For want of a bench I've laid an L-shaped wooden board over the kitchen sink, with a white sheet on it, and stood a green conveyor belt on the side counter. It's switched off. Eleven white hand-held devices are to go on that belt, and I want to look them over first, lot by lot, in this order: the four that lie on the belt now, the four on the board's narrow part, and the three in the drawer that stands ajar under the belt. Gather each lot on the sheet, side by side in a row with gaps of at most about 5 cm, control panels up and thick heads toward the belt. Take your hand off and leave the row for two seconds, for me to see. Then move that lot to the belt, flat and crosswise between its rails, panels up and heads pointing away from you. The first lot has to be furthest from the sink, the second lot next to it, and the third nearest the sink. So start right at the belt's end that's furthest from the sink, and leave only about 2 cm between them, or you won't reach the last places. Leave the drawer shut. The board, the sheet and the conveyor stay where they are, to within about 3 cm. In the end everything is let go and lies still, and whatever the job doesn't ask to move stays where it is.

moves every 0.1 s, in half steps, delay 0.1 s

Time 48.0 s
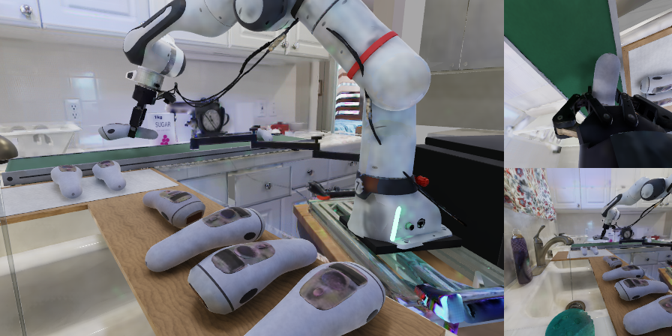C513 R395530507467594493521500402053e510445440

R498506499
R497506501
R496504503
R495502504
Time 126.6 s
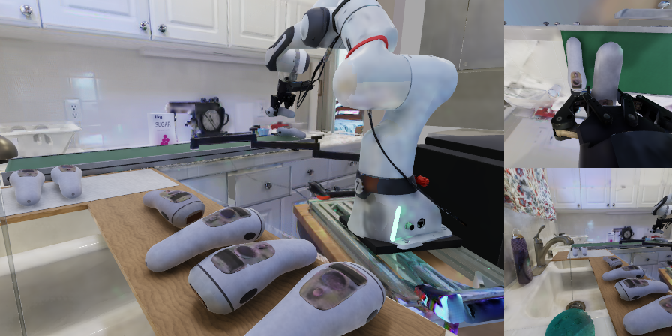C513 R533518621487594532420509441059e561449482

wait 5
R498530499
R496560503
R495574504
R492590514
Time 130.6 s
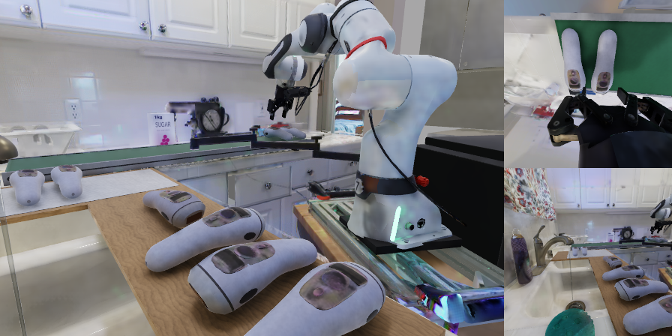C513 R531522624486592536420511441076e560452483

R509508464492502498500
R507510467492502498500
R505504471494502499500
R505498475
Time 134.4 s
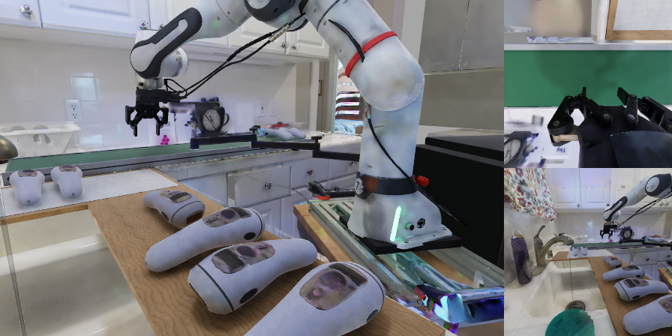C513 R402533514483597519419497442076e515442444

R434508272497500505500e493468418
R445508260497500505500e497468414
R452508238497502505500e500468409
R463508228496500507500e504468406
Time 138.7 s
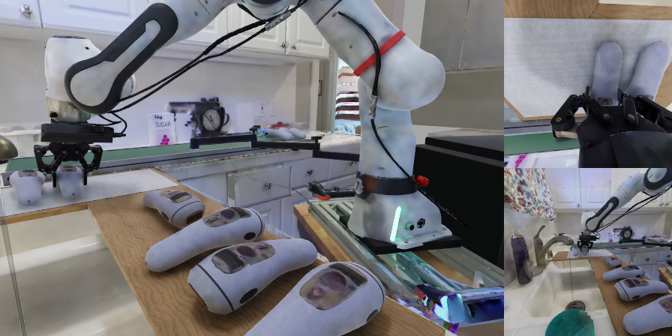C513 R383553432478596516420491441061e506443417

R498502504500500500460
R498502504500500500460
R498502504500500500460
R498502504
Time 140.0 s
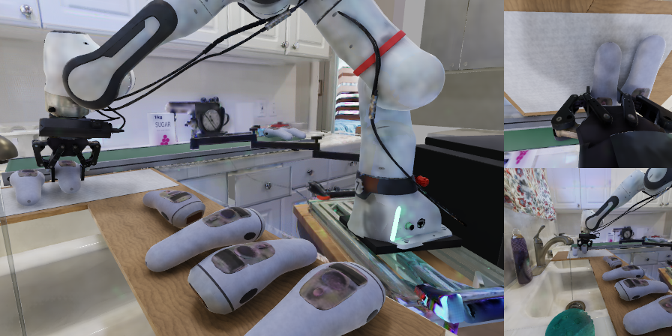C513 R381546434477596517420491441060e508441417

R525382471
R527420472
R525460475
R523484479
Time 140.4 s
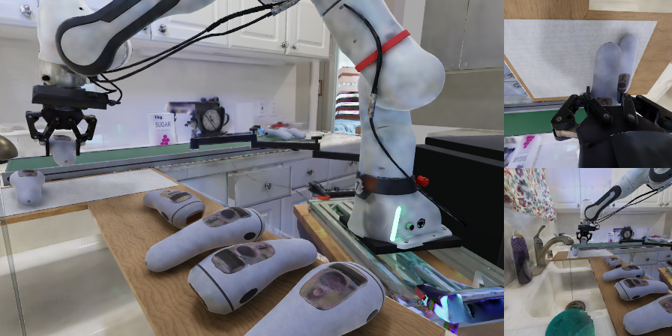C513 R381532432476596517420490441060e511436416

R522492480
R521490479
R517488482
R514486487
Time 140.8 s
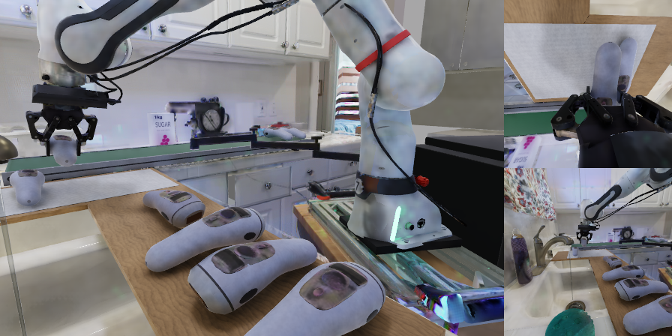C513 R383533431478596516420491441060e512436416

R513486493
R509490500
R505496503
hold
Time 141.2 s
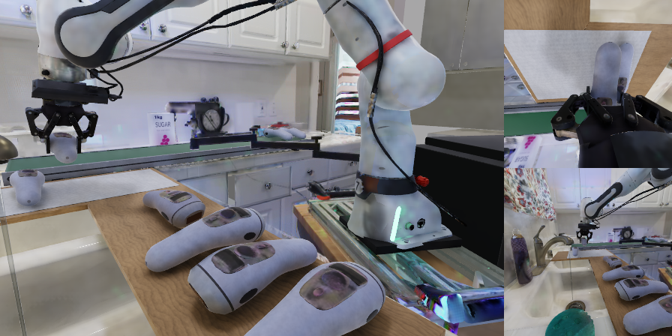C513 R384531430478596516420491441060e513434415

R498504504
R496504503
R495502504
R494502503
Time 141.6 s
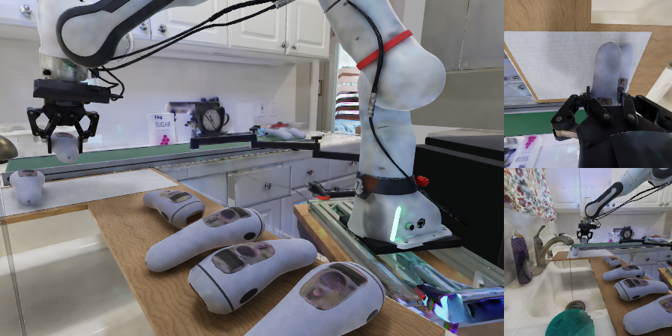C513 R385531430479596516420492441060e514434416

R494502503
R494502503
R495502502
R493502501
R493502501
R493502501
R494502511e495506504
R495500543e495506513
R497498592501500498490e494510531
R503494652502502496490e494512549
R514490711e494518570
R533488760499504493490e497520588
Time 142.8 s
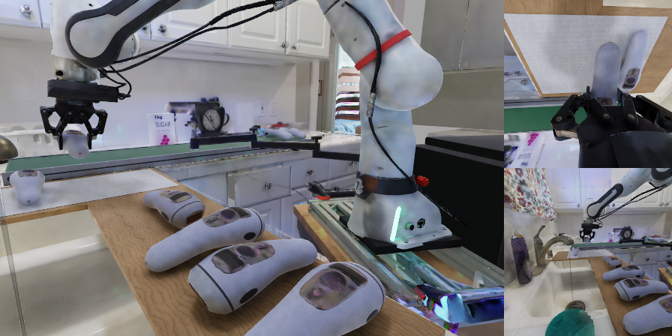C513 R386530448479596517419493441060e514434422

R557488794498504492490e503524602
R545492712497502494490e501522576
R564490725498500495490e507524582
R588490743497500494490e515526588
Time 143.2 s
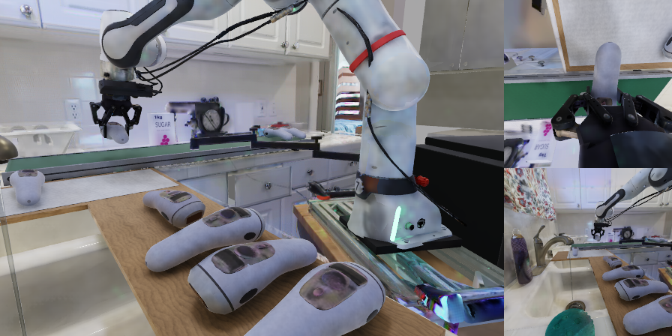C513 R396528489482597517418495443060e516436435

R629486788497500494490e528530607
R604488726e523526586
R635486744e536528593
R664486746e545530596
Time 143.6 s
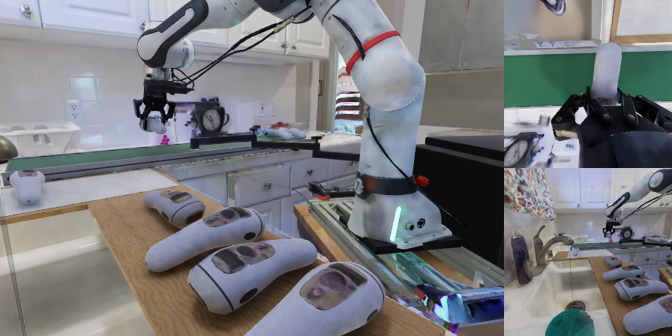C513 R416526529484597517417496444060e522438449

R619490673e532526570
R659486697e547528581
R692484706e560530586
R645488651e544528565
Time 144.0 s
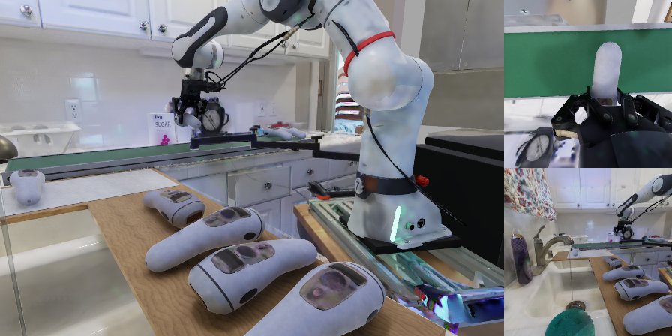C513 R441523561484597517418496443060e530440460

R680486666497496501490e559530571
R701486661498496504490e567530569
R727484664500496504490e579532571
R670488619e560526553
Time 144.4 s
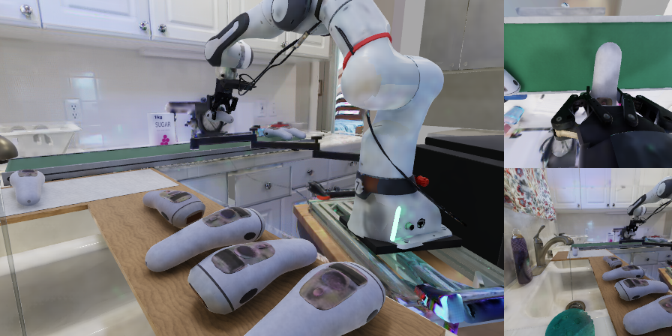C513 R473521587483597517418496443060e540442470

R670488605e560526549
R652490584501496503490e553526541
R644490575501494503490e553526536
R632492563e549524531
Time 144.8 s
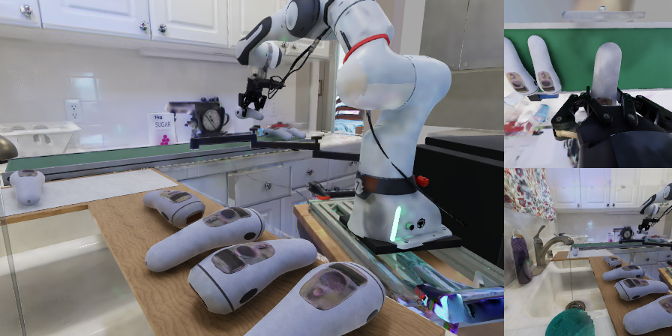C513 R499519601482597518418496442059e549444476

R595494543e535520524
R544498524e516516516
R502500508
R481500501
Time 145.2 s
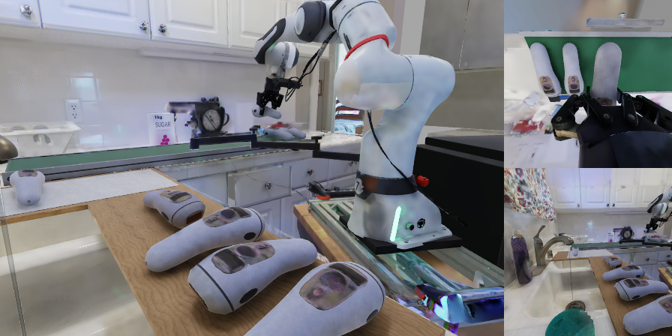C513 R516518608482597518419496441059e556446479

R478502499
R485502498
R488502500
R493502501
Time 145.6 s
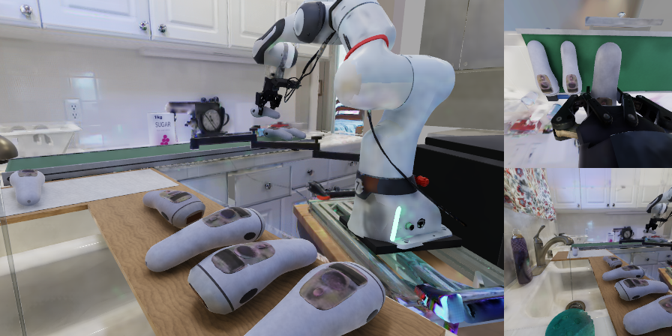C513 R514518608481597518420495440059e555447479

R496500503
hold
hold
hold
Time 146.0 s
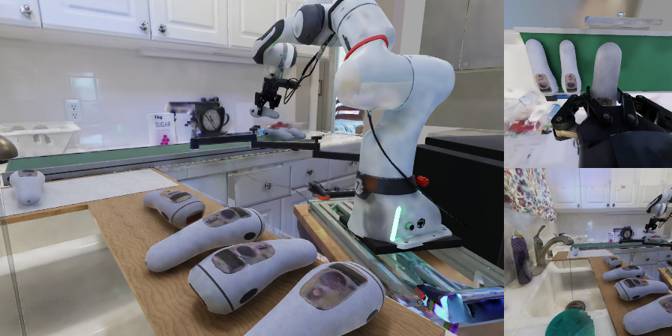C513 R514518608481597517420495440059e555448480

hold
hold
hold
R500530500
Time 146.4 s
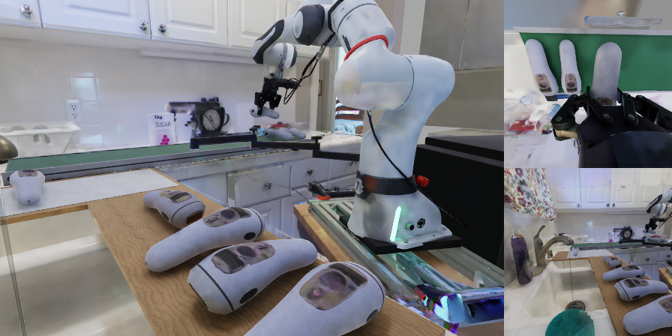C513 R514518608481597517420495441059e555448480

R496560503
R495576504
R493594508
R493600512
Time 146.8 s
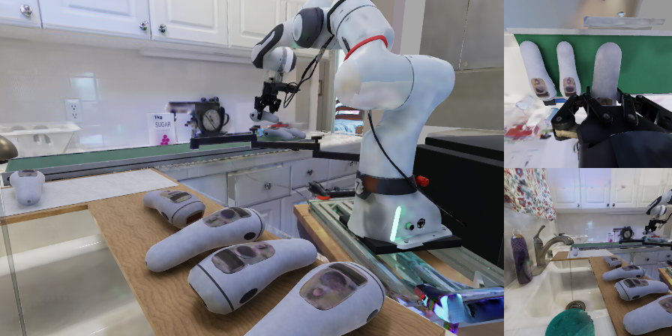C513 R514524608481597515419494441059e555450481

R493590512
R493576512506500501490
R491562511506498501490
R492544510506498501490
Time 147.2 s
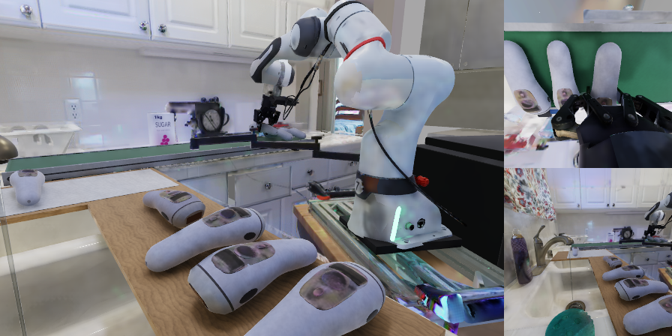C513 R513539610482597515419494442059e554456484

R494532506
R494516506505498503490
R495506504
R495502504
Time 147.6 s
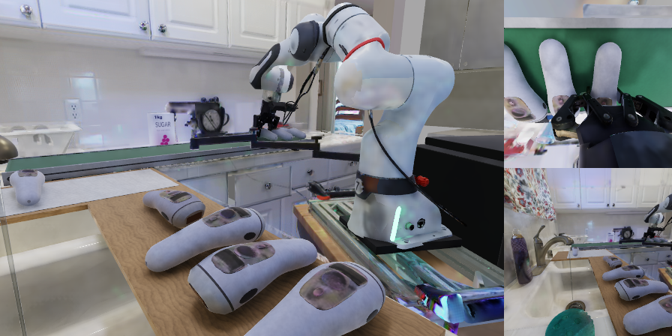C513 R512543610482597516419494442059e553458485

R498500504506498501490
R498500504504496500517
R498500504504496500517
R498502499504496500517
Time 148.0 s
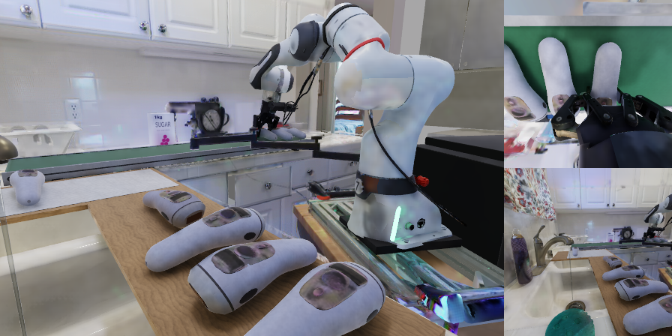C513 R512543610481597517419494442063e553458485

R501504498502496501510
R504506493
R505504491
R504502493
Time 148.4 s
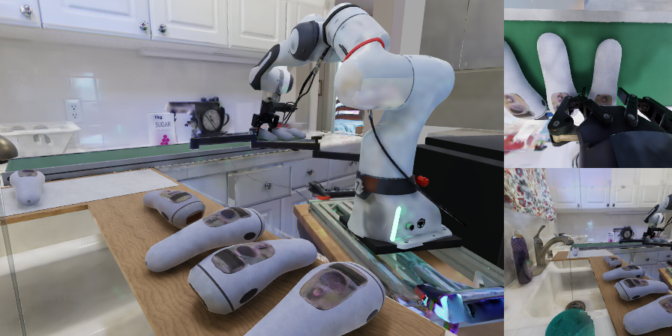C513 R511543611481596518419495441076e553458485

R503498495
R503496495
R502494496
R501496498
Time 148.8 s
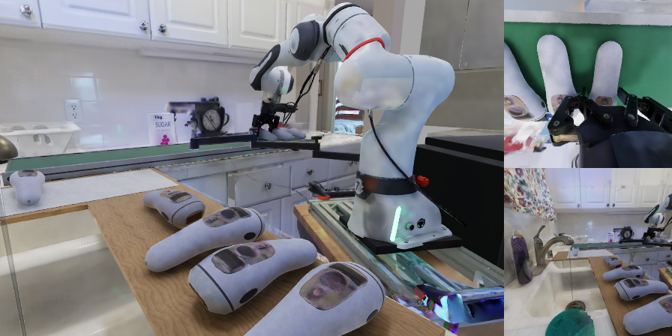C513 R512544611481597518420495441076e553457484

hold
R502486496
R503474495
R509428491
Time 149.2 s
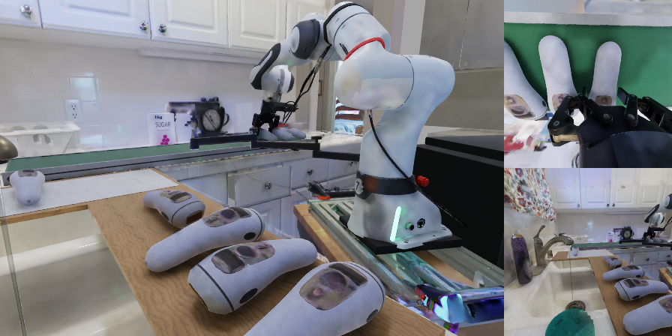C513 R512543611480596518420495441076e554456484

R517386486
R516400484
R514432483
R509474484
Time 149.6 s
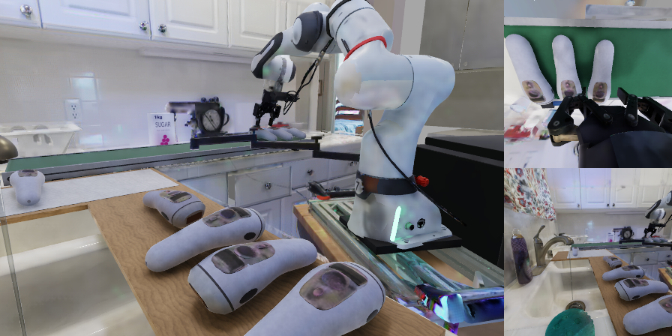C513 R513527610480596520420495441076e555451482

R504504489
R502516492
R503514495
R501506498
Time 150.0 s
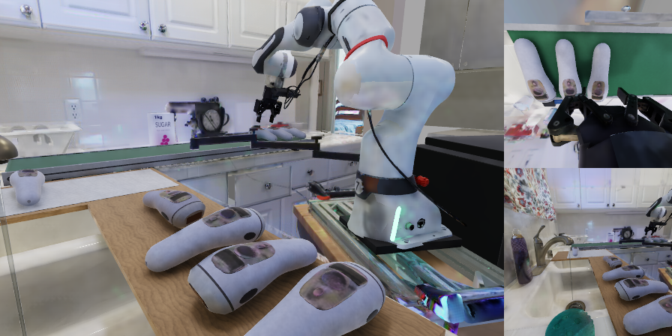C513 R514528609480596518420494441076e555449481

hold
R500500504
R501500507
R501498507
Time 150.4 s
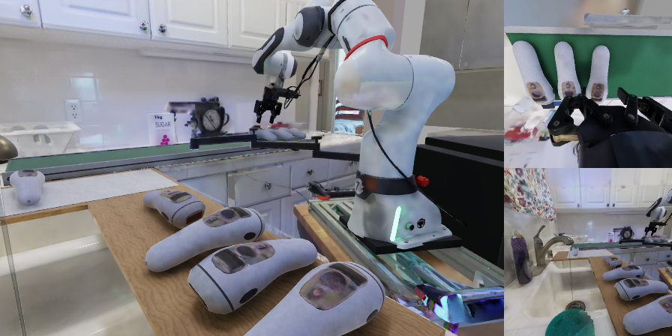C513 R514528608480597517420494440076e555449481

R501498507
R501500507
R501502507
R502504505
R503504504
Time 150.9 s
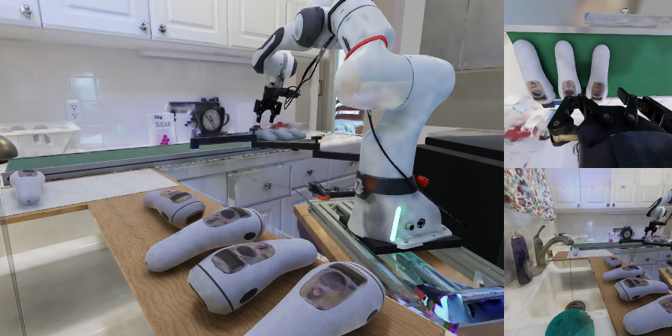C513 R514527608480596517420494440076e555449481

hold
hold
hold
hold
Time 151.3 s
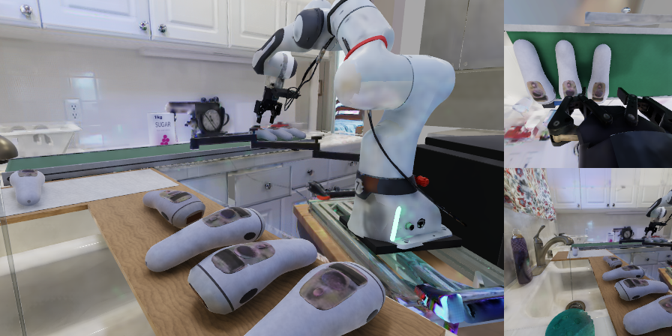C513 R514528609480596517420494441076e555450481

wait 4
R491500495e495498497
R462500486e485498494
R418502471498502499500e467498489
R365506451496502498500e448498483
R317508426e429498475
R277510400496500495500e415498464
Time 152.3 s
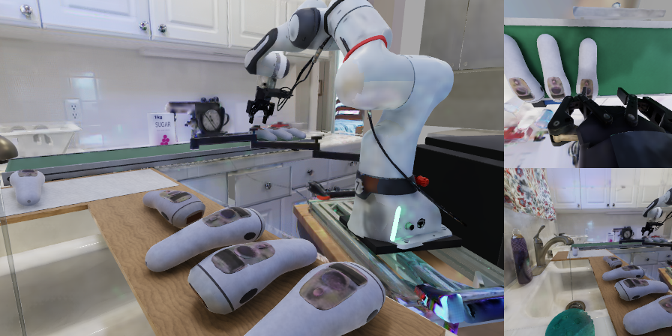C513 R502528605480597516419493441076e550450479

R249514371497500494500e404498454
R321512402e431498464
R311514382e428498456
R296514356e424498447
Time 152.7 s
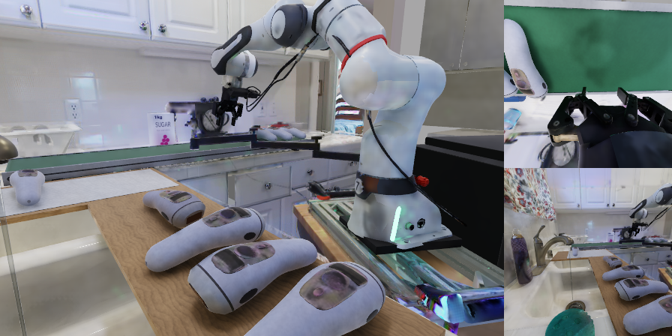C513 R465529587483597514420494440076e536450473

R261518309498502499500e409498429
R316516346e430498441
R303516311e425498429
R304518284e426496418
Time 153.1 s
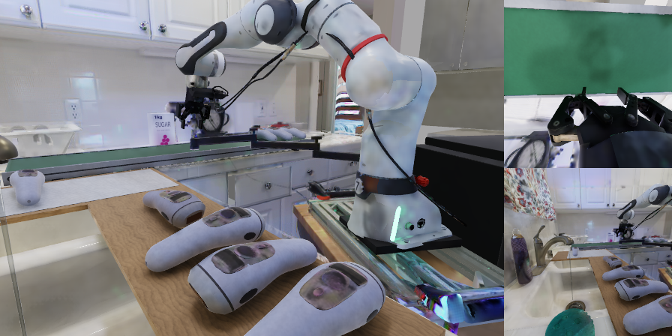C513 R432531561483598513420494440076e524451464

R361514341e450496438
R343514297e443496421
R338516260e441496408
R383514319e459496429
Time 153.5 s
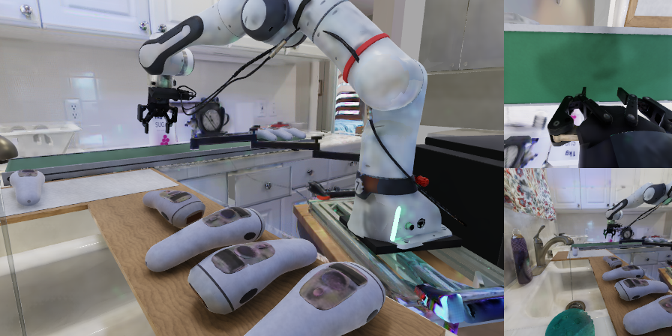C513 R403532525485598512420495441076e513451451

R374514277505502503500e456496414
R379516251506502506500e459496404
R414512316504502505500e473494428
R414514279503500506500e473494417
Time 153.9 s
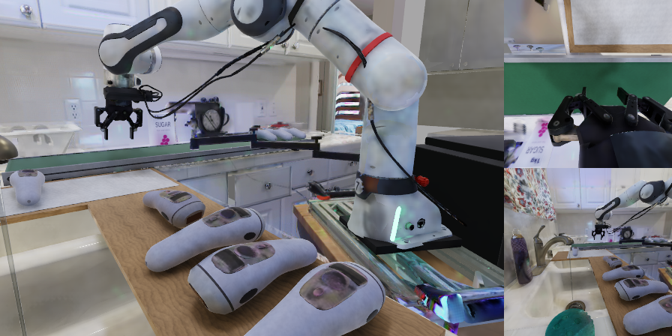C513 R385533493484598514419496441076e506451439

R424514264503500506500e479494411
R431514240502500508500e481494403
R441514230502500508500e485494398
R456512248502498508500e492494407
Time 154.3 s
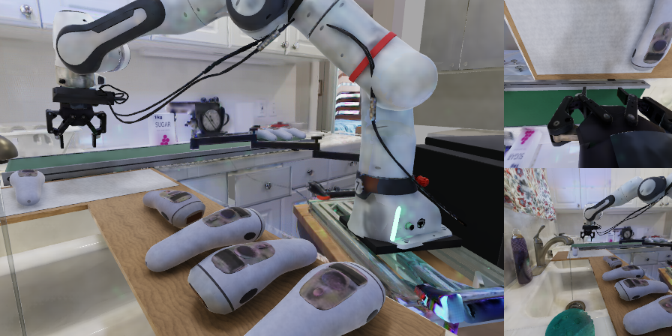C513 R372535450482597515420495441076e502452423

R473510296502500508500e499494424
R485510353501500507500e502494446
R494510415499500506500e503492470
R498510467e503492490
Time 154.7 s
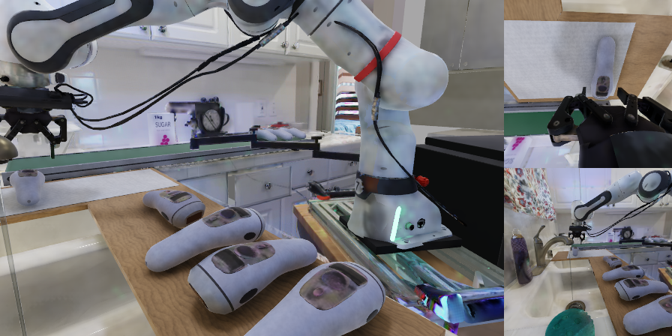C513 R369535421480597516420494440076e501452412

R498508499
R499508511
R498506508
R499508502
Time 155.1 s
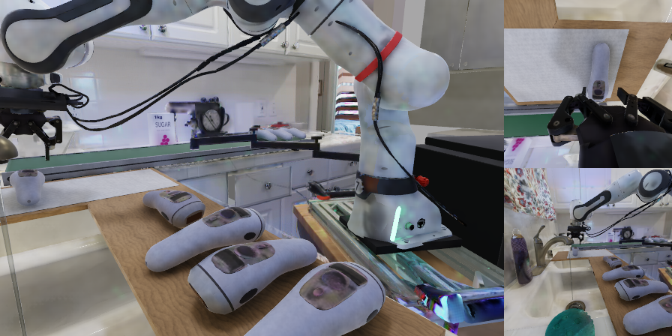C513 R368535419480597517420494441076e501452411

R500508500
R501506498
R503504499
R504498497
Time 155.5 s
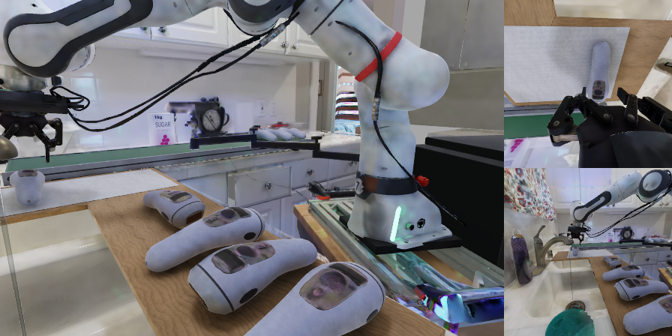C513 R368536420479596516420492441076e501452411

R504496497
R504494497
R505494498
R505494498
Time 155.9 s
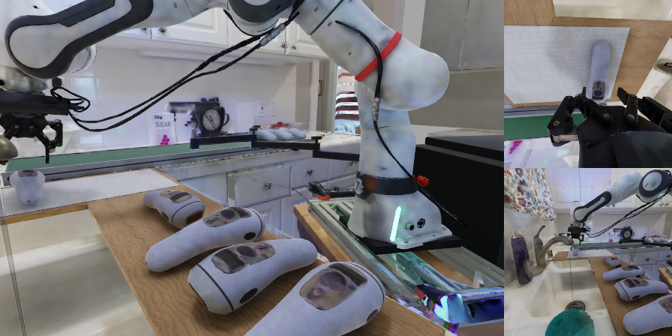C513 R368537419478596516420491441076e501451411

R504496500
R504498500
hold
hold
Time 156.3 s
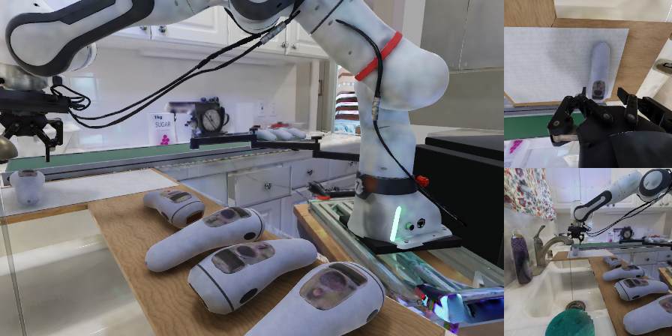C513 R368536419478596515420491440076e501451411

hold
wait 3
R498514499
R498528499
R496542498
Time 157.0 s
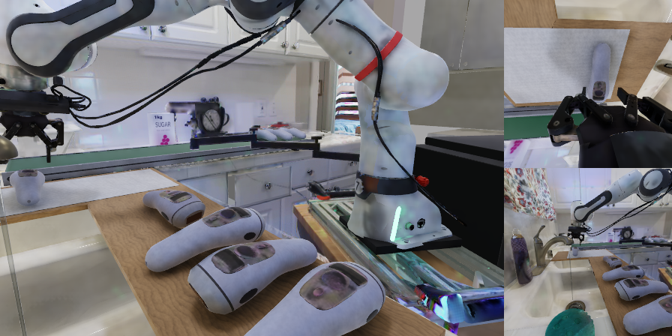C513 R369537419479596515420492440076e501451411

R494552499
R488558500
R483560502
R479564505
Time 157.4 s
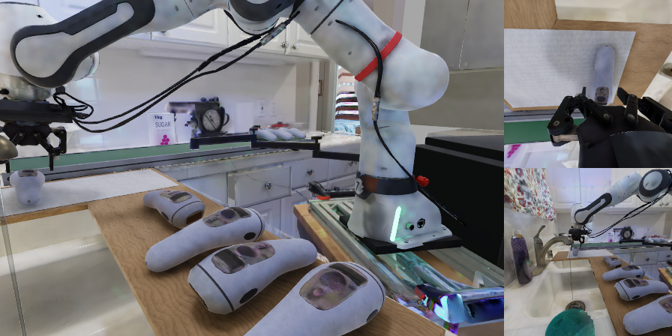C513 R370543419479597515420492440076e500452411

R477566505
R476556507
R474546506
R475528504
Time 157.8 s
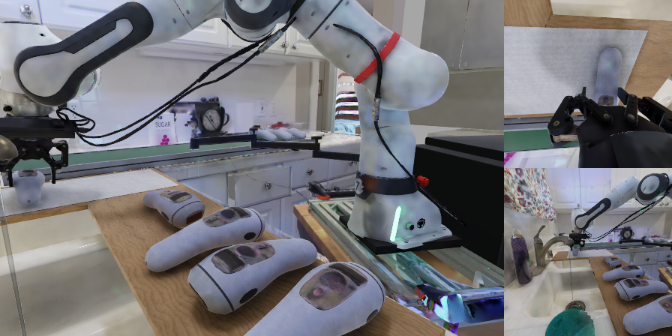C513 R370551419480597515421493440076e499455411

R476516503
R478508502
R483506502
R483506502503504504460
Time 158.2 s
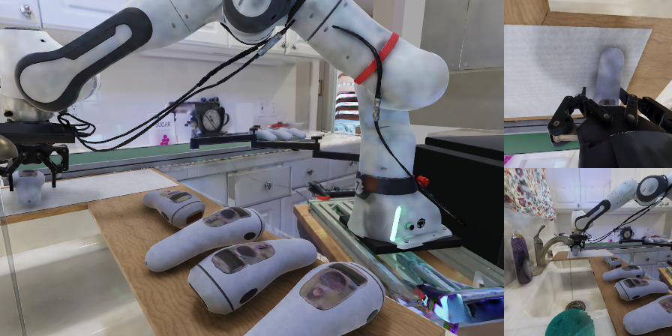C513 R369552419480597515421493440076e498456412

R485508503503504504460
R485508503501504503460
R487508502502504501460
R489510503502504501460
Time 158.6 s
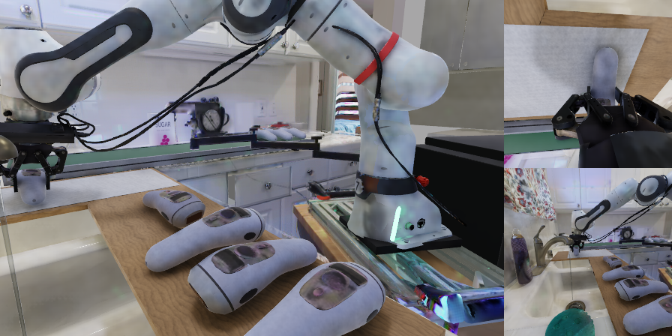C513 R369552419479597515421492440057e498456412

R489510503502504501460
R489510503502502501460
R489510503
R490510501
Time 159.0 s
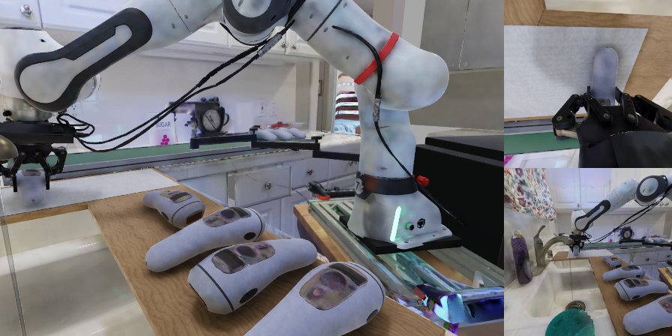C513 R368552419478596515420491440057e498457412

R493510501
R497508501
R498496499
R499482497
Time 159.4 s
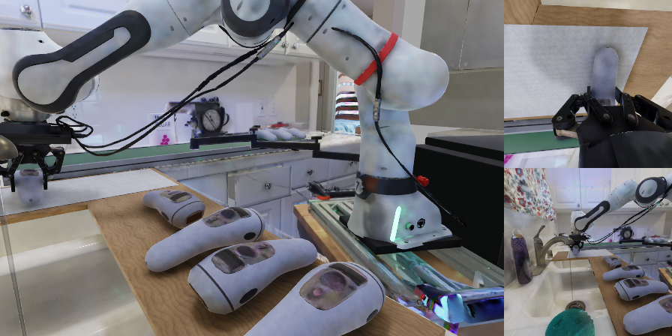C513 R367552420478596516420491440057e498458411

R502446492
R507410488
R510376482
R518350480
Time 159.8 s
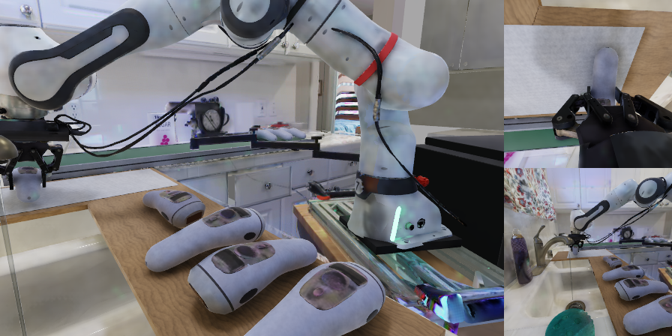C513 R366547419478596516420492441057e498457411

R521372482
R523406487
R523442492
R521468495
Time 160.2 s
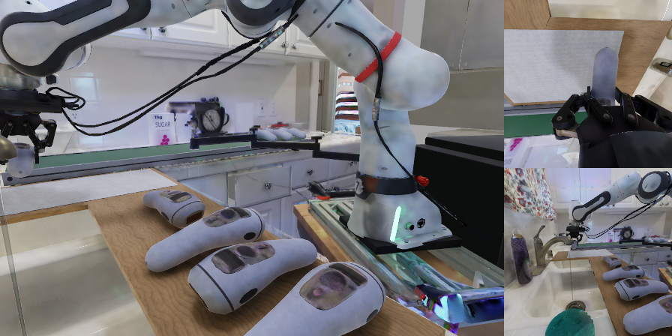C513 R366535417477596517420492441057e500453410

R521476495
R519476494
R519474494
R516476495
R515482494
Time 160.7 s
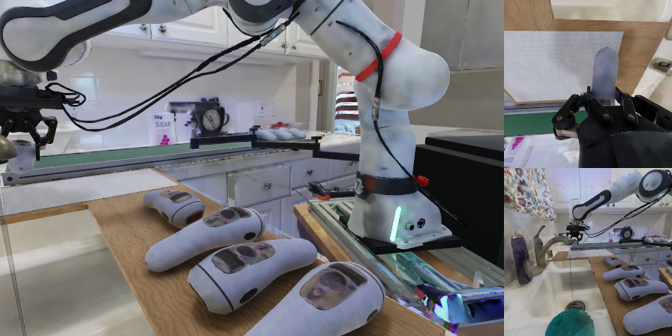C513 R367532418478596517420492441057e501451410

R510492494
R506500494
R502506496
R496508498
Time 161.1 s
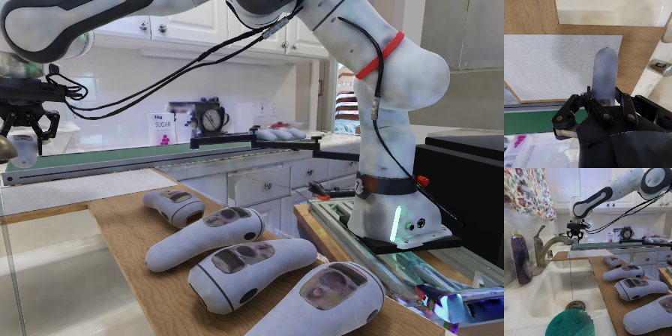C513 R369531417479596516420493441057e502449410

R493504501
R492502502
R490500501
R490500501
R490500501
R490500501
R490500501
R491500500
R493502512e497504505
